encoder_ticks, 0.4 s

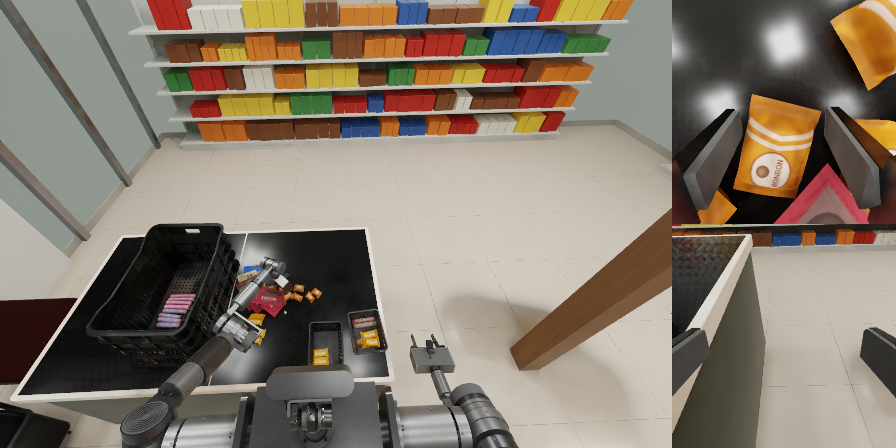R joints 62 -74 -76 -119 28 25 -7, 374 -425 105, 93 -1 -37, -2 -100 -1, 80. L joints -144 -103 123 -29 -22 69 17, 705 215 20, 18 -13 -97, -69 -73 -3, 44. Camera -101 -47 1312, 70 -2 -71, -4 -100 -1
2748,1208,1186,698,2370,2333,1964,80,408,881,3450,1719,1793,2835,2246,44

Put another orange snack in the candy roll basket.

2748,1208,1186,698,2370,2333,1964,79,407,887,3479,1726,1766,2823,2241,34
